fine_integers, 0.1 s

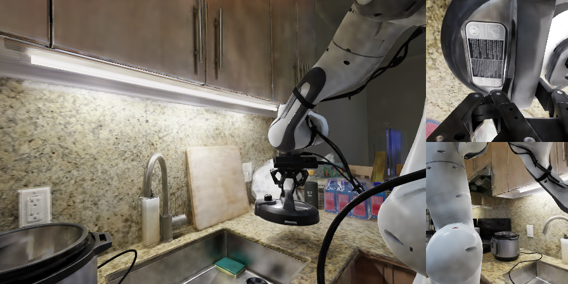R 395 -382 197, 19 -29 -94, 86 51 2, 28. Camera 56 408 375, 68 -74 2, -74 -68 -2
39526,-38235,19703,14026,24358,-2284,2806

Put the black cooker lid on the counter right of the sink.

40969,-42761,18169,13920,24361,-2605,0
